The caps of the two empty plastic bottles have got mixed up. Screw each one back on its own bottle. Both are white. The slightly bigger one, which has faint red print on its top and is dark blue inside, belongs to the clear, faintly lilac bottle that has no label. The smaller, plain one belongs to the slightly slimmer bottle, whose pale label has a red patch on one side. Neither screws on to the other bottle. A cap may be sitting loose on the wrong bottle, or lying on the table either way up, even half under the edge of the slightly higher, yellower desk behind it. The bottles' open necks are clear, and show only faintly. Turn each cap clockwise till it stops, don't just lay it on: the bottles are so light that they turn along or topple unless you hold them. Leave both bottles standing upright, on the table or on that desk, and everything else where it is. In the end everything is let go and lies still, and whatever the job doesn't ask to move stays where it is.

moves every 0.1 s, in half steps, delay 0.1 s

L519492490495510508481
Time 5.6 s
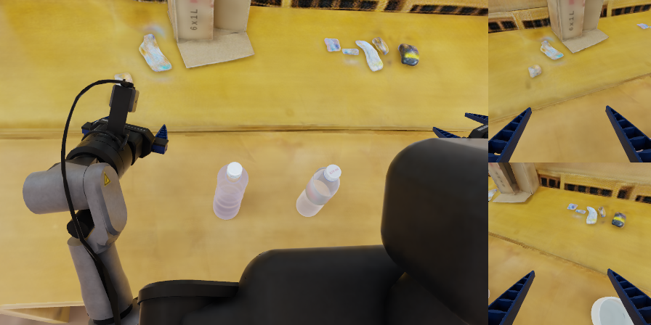C564 R642679370462558572589502545101e646662263 L463682359516558580598500481101e470673252

L538484478489520513481
L553474473486526515479e433468503
L557472470486526517488e423460504
L534488477491518513494
L538486482493520513490
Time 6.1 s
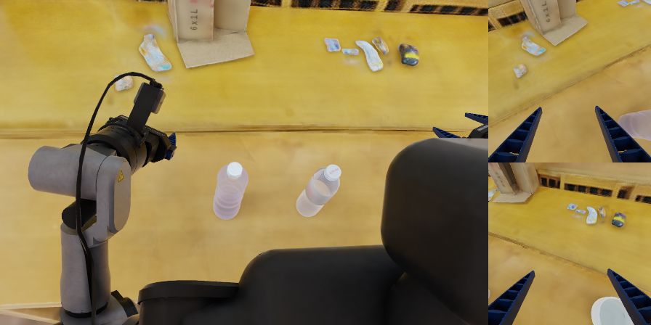C564 R642679370462558572589502545101e646662263 L474678353522567571593507464072e458667254

L551480471486524517490e412430513
L555476469486528519487e405410527
L551480469486530521492
L551482471486530521500
L551482475486530519500e452404557
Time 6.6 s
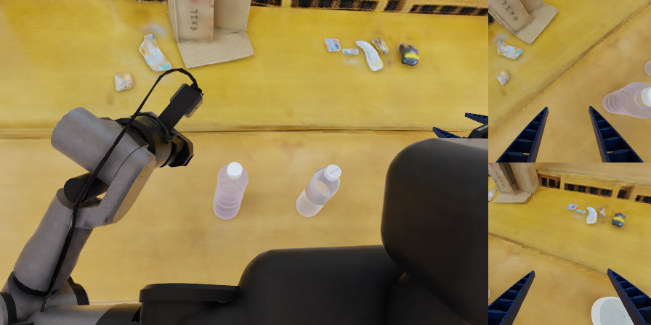C564 R642679370462558572589502545101e646662263 L487673345526579556581514443055e441650261

L547484477486528519500e464402563
L540484478486528521500
L540486480486528519500
L540486484486528519500e503414567
L536490484486528519500e512414565
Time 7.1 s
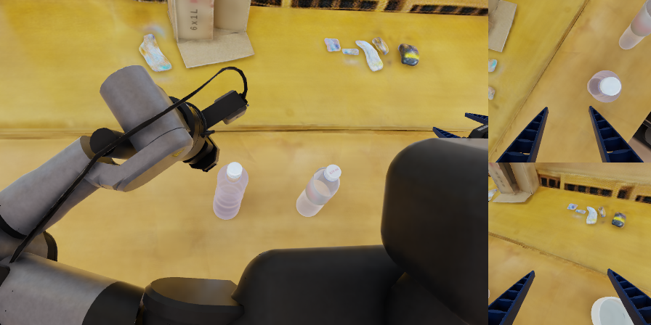C564 R642679370462558572589502545101e646662263 L500669338524590535558516420055e436627279

L533490487486526519500
L533490487486526519500
L533492489486528519500e536430558
L529494491486528519500
L525494494488524515500
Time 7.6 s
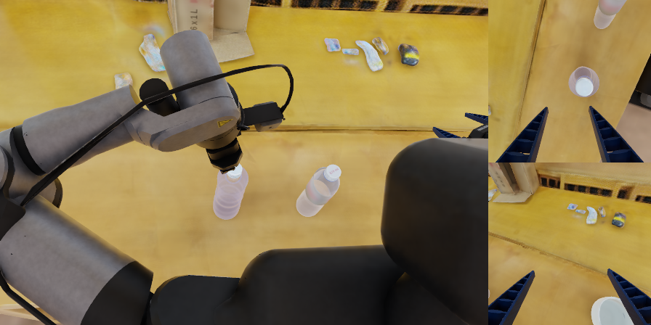C564 R642679370462558572589502545101e646662263 L508668334516597519536512408055e442610292

L517496496491516509500
L511498495491514511500e526462523
L513500495491516511500e530460523
L512498497493516509500
L508498497495510508500
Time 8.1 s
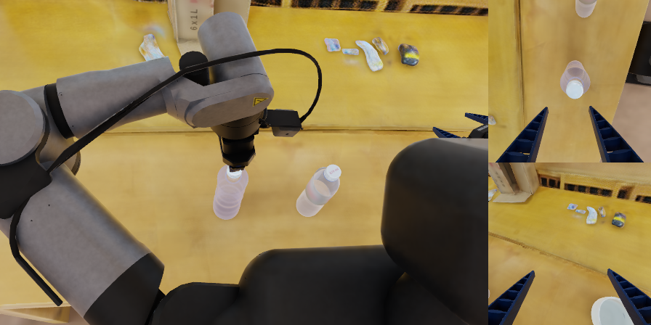C564 R642679370462558572589502545101e646662263 L512667333508599508520507402055e450601300

L508500497493512507500
L508500497491516511500e532466517
L511498495491516511500e538462520
L508498499495512508500
hold
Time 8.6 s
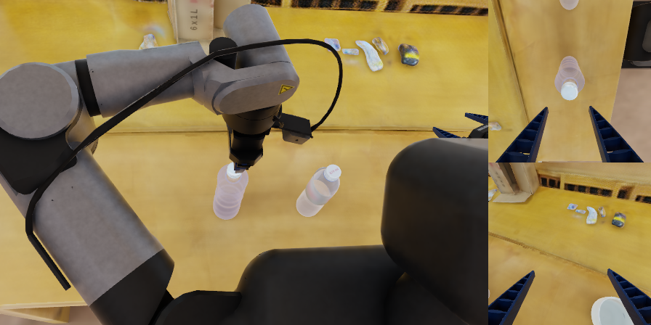C564 R642679370462558572589502545101e646662263 L514667332501600501507501400055e457595305

hold
hold
hold
L500520498
L500542496
L501554494498500500495
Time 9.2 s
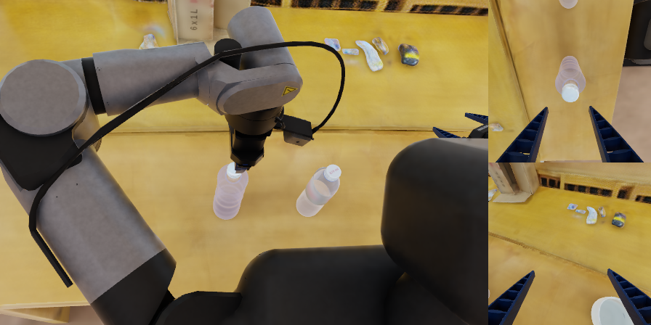C564 R642679370462558572589502545101e646662263 L514670332500600501506501400055e458595306

L500554496498500500495e506498503
L500546496500500500495e508486503
L496534498
L496518500500500502460
L500506498500500500460
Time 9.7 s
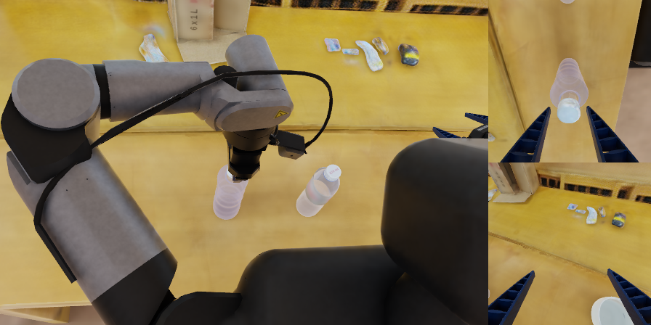C564 R642679370462558572589502545101e646662263 L514681332500600501506501400042e459596306

L500500500500500500466
L500500500500500500471
L500500500500500500471
L500500500500500500471
L500486500
L500472500
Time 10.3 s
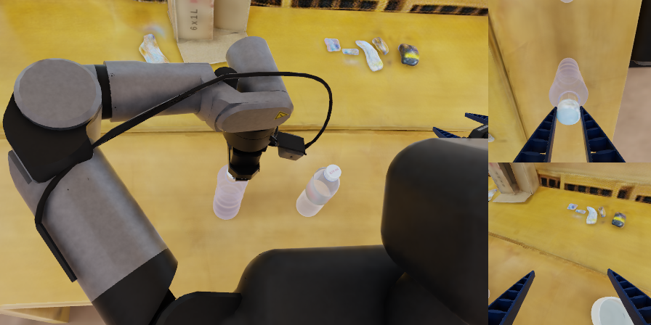C564 R642679370462558572589502545101e646662263 L514681331500600500506500400030e459595306

L500450504e503452488
L500438504e505442486
L497440508
L500450504
L502472504
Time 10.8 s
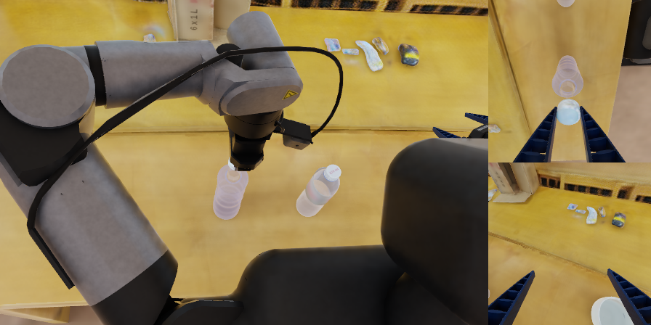C564 R642679370462558572589502545101e646662263 L514669331500600500506500400030e460587304

L502490504e503482494
Le502486496
L498498502
hold
hold
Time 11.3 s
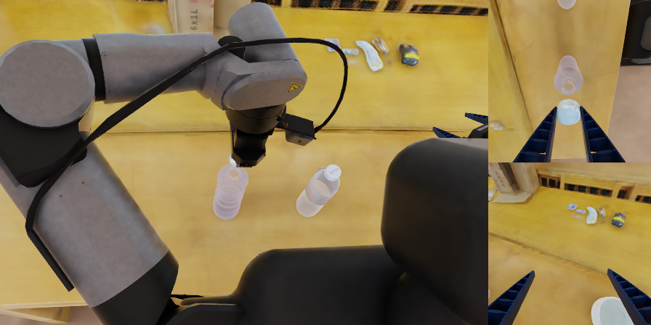C564 R642679370462558572589502545101e646662263 L514666331500600500506500400030e459585303

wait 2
L479512494
L459524490
L443536484
L442538482
L442538480e463498466
L442540482e467498467
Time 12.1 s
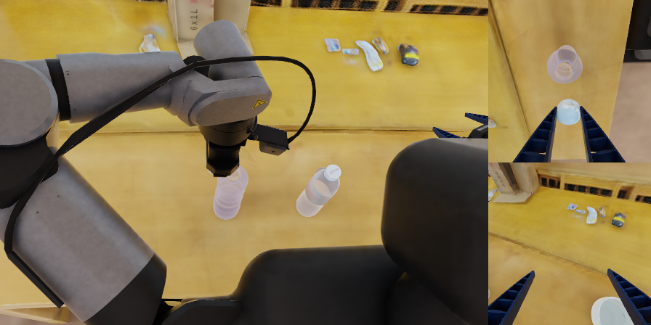C564 R642679370462558572589502545101e646662263 L503673329500600501505501400030e451587297

L439540484
L440542480
L465526486
L467528487
L457540486
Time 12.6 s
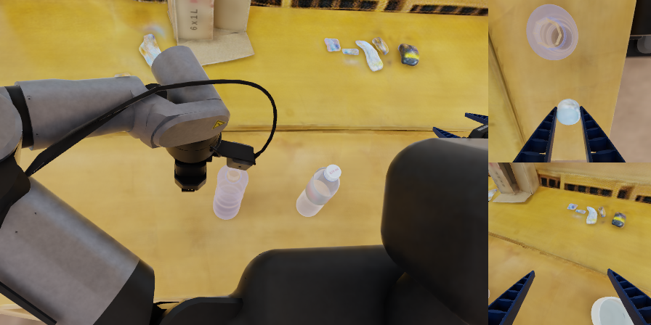C564 R642679370462558572589502545101e646662263 L490682325500600501505501400030e443588289

L446550478
L469530485
L473534485
L467550487
L456560479
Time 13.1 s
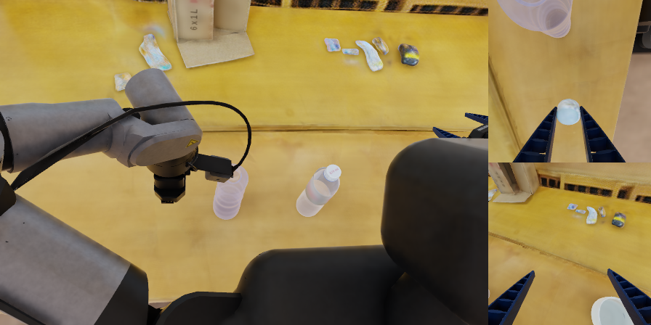C564 R642679370462558572589502545101e646662263 L481692323500600501505501400030e439591285

L475534485
L483540488e490528495
L485558490e490540499
L484572482
L493572485
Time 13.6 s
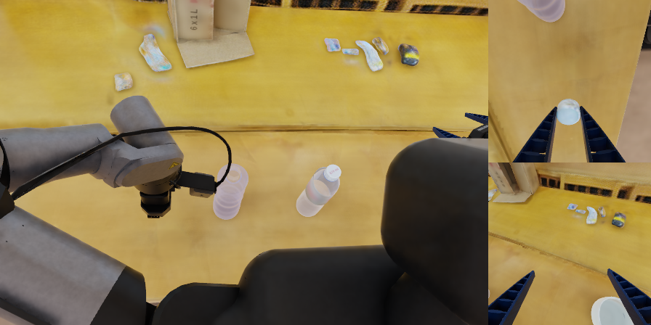C564 R642679370462558572589502545101e646662263 L474705320500600501506501400030e437598284

L501572486
L509572487
L505544490
L505544490e502542504
L509558495e505554507
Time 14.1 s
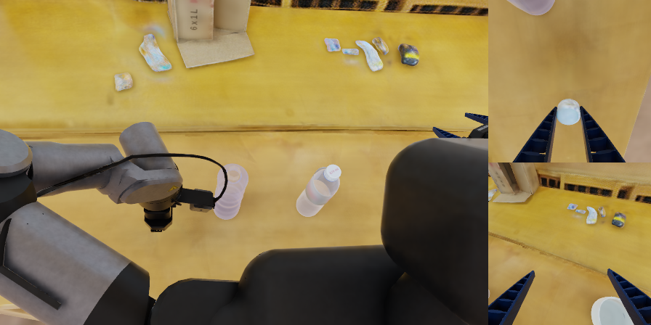C564 R642679370462558572589502545101e646662263 L475720318500600501506501400030e438607288

L511562489
L509536495
L505528494
L504532496
L503532494
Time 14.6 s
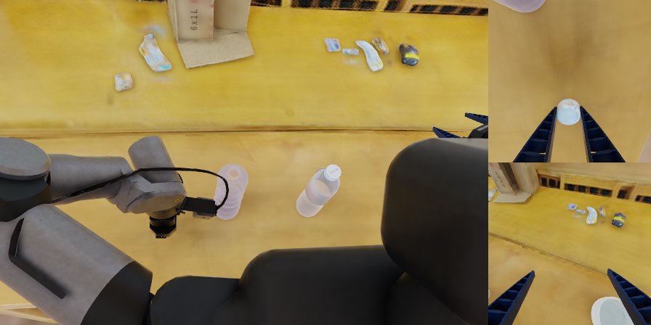C564 R642679370462558572589502545101e646662263 L476731317500600501506501400030e440616290

L503526494
L502518496
L502516496
L500516498e500518496
L500514496e501518494
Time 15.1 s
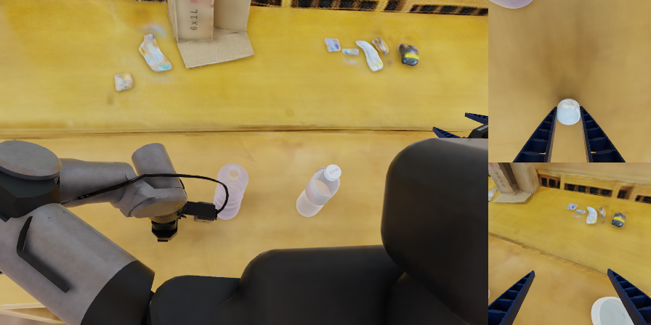C564 R642679370462558572589502545101e646662263 L477736317500600501506501400030e441620291

L502512498
L502512500
L502512500
L502510498
L502508498
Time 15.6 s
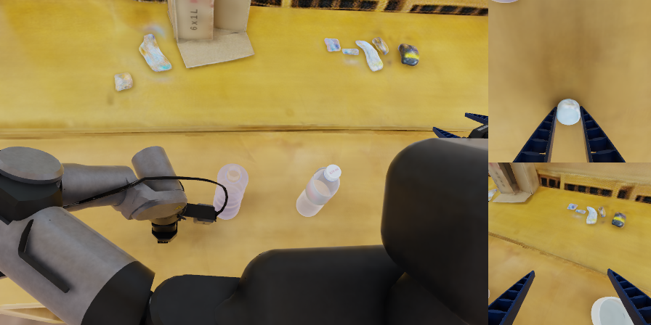C564 R642679370462558572589502545101e646662263 L477739316500600501506501400030e441622290

L502508498
L502508498
L502506498
L502506498
L502506498
L502506498
L502506498
L502506498
L502506498
L502506498
L502506498
L502506498
R479498490499488492485 L502506498500500500525
R456494479500474484485 L502506498500500500525
R440492474500470482484e536472484 L502484498498500500520
R437494470498472482491e542466480 L502462498
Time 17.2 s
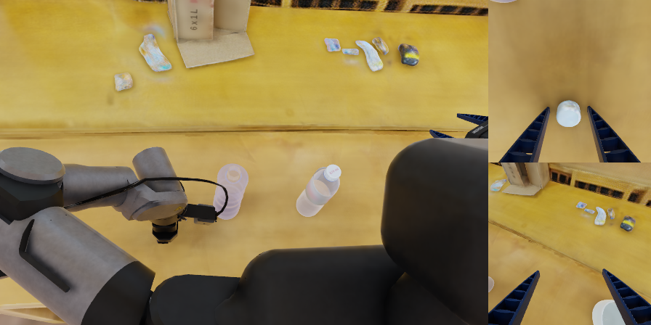C564 R635678367458560568583496555085e648661263 L477739316500600500506500400052e441622290

R458502476497480488495 L500466504
R456498477497478488491 L506466505505498494500
R443496470498472484492e534462497 L508456501505496488500
R458494482501480488500e539458492 L506468503503498490500
R464500478497482486492 L508474505505496486509
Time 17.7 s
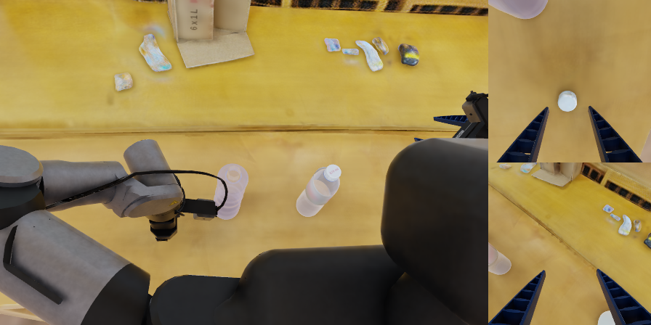C564 R622676361453567558568487572071e656653261 L478730316504600502508501400054e437615286

R447496471498474484492 L514470503508492477509
R437492472500468482489e532452521 L510472501511490473510
R437492472498466480493e538440526 L510478501511490471506
R443496470498468478494 L512480499511490471509
R444494474500468480500 L512480501511488471506
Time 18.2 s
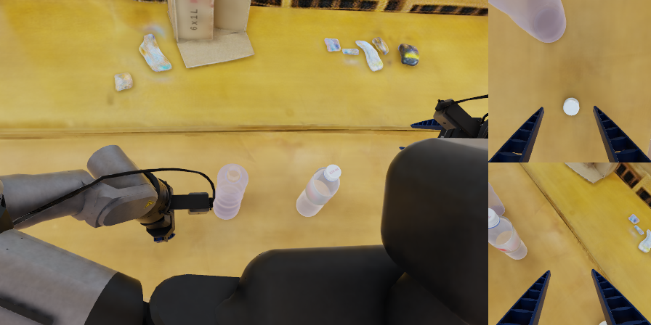C564 R608675354451575544546479586056e663642265 L482723317527596512515508401069e432609277

R446492474498468480500e517444546 L514482501509488471509
R448490477500468480500e519432550 L510482503509488473506
R452494477500468480500 L510482503511488473509
R452494477498466482500 L512484501511488471506
R454492481500466482500e492454561 L512486501509486471500
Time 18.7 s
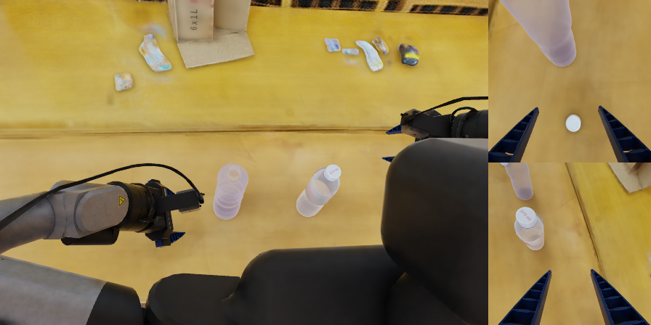C564 R594674346455585527511475596054e664631279 L487717318552581526526513404084e428609265

R455490483500468480500e488450561 L514484503509486469500
R462492482500468478500 L514484499507486469506
R459490484502468482500 L516486500507486469506
R459492486500468482500e468474559 L516486500509488471509
R461492486500468482500e466466561 L516486502509488469506
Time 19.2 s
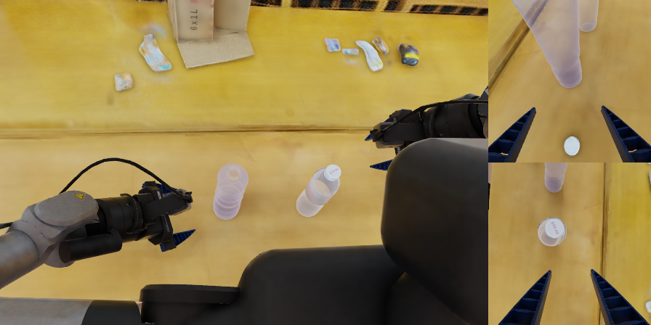C564 R584673342464592516482476595054e659624293 L491713319568563537538514409091e427618254

R467492489500468480500 L516484502509488469509
R467494489500468482500 L516484504509488471506
R467492489500468482500e461454548 L518482504511488469500e521562452
R473494487500468480500e461438546 L518482506511488469500e527566452
R477494494500468480500 L516484504511488471500
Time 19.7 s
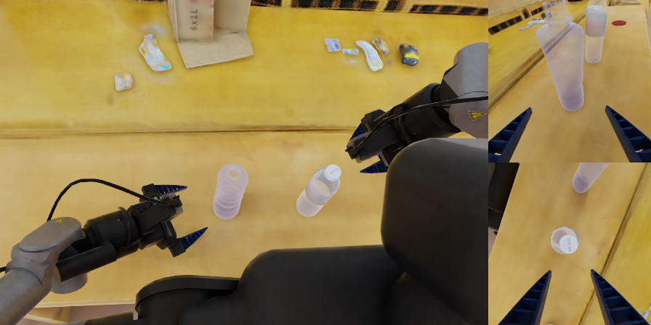C564 R576672338477597506452483586054e649616306 L496708320578538549550510414100e430632242

R477494494500468482500 L516484506511490471500
R486494497501482490500 L508490503506494482500
R492496497501484490500e476462516 L506490505506494484500
R490498495499480486500e470460519 L510486505508494481500
R490496499501482488500 L512490503506494481500
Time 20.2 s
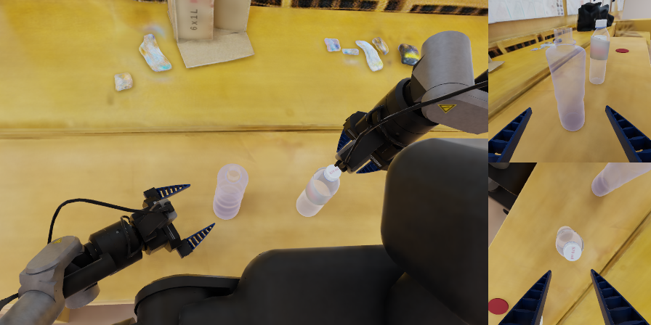C564 R572671336489599502432491573054e641606313 L499705321580518557557506418100e436643236

R494498497501490494500 L506494503503496488500
R496500498499492494500 L504494502503496490500
R494500497499488492500e477464510 L506490503505494488500
R494498497499486490500e475460510 L508490503505494486500
R496496500501486490500 L508490503506496484500
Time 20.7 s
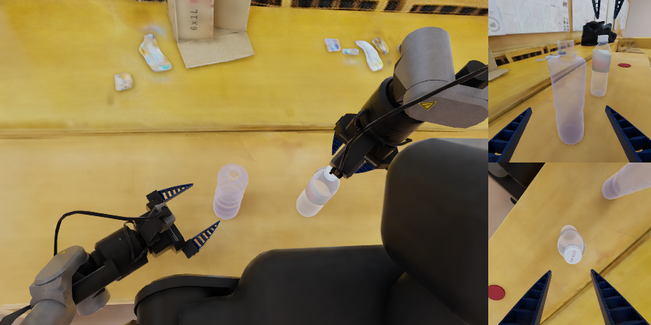C564 R570671335496600500424497564054e635600316 L501703321579506561561502421100e440648235

R494498499501488494500 L506494503503496488500
R498500500500494496500 L504496502
Re496482500 L500498502
Re498484498
hold
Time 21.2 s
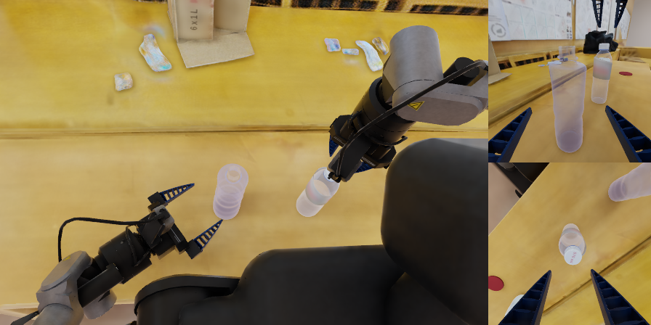C564 R569671335500600500419500559054e632597318 L502702321578501562562500422100e442651234

hold
hold
hold
hold
hold
hold
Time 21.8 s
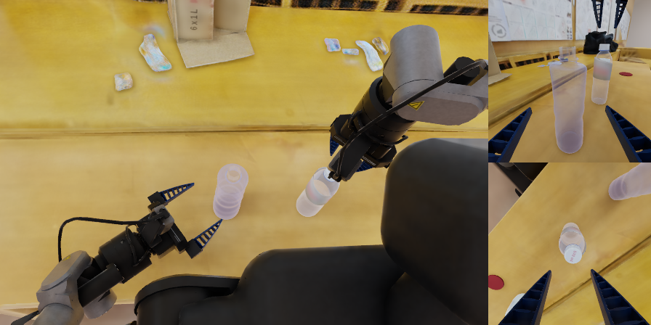C564 R570671335500600501419500559054e631596318 L502702322578500562562500422100e443652234

R498518500 L513498509
R494534501 L526498519
R496546498 L541496528
R496546498e492494503 L547498533
R498546498498500500494e490486503 L547498533
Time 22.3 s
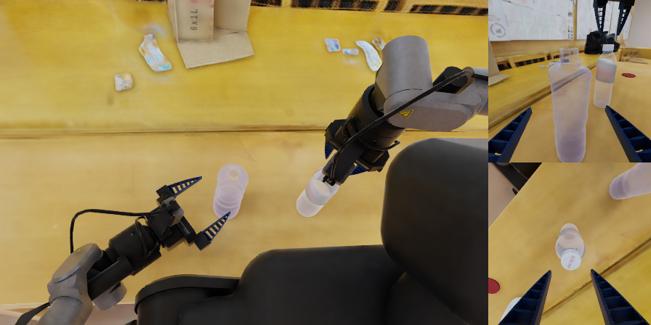C564 R569677336500600501420499559054e631599318 L507701327578500563563499422100e444654236

R502540502500500498494 L545500531
R500534500 L543498528
R500530498 L542498526
R500516498500500500460e496494502 L525500513502502500460
R500506498500500500460e496488500 L510500501502502500460
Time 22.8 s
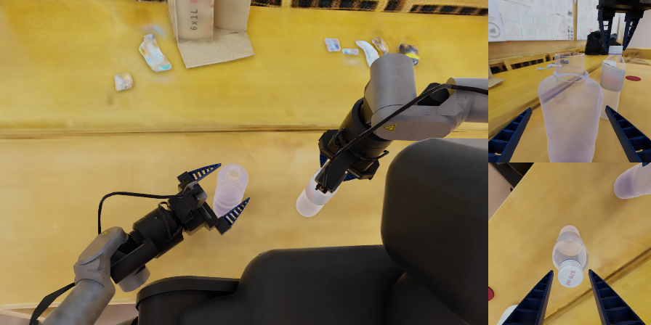C564 R568687336500600500420500560034e629599319 L518701335578499563563500422086e447658242

R500500500500500500467 L500504498500500502460
R500500498500500500468 L502502498500500502460
R500500500500500500468 L502502496500502500460
R500500500500500500468 L500502496500502500460
R500486500 L500484500
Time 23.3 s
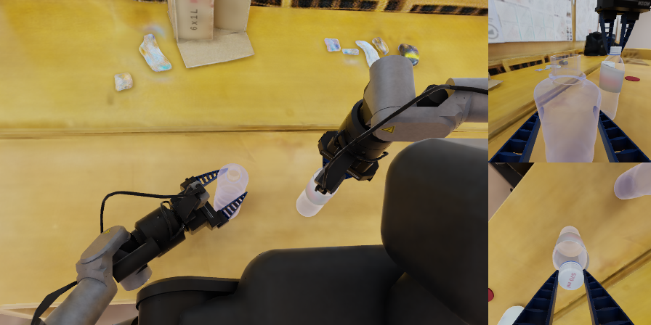C564 R568686336500600501420500560033e629597319 L518701334578499562562500422067e447658242

R500472500 L500466500e490488483
R498450502 L498450500e486482478
R498438500 L498446500
R498452502e497454490 L498468500
R498474504e495460491 L498488500
